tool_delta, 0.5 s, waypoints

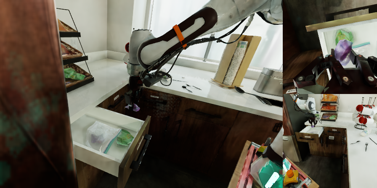R 2 342 582, 1 100 -4, -49 -2 -87, 40. Camera 389, 5 42 91, 99 -12 0

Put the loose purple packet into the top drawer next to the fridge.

R517645519503497479499
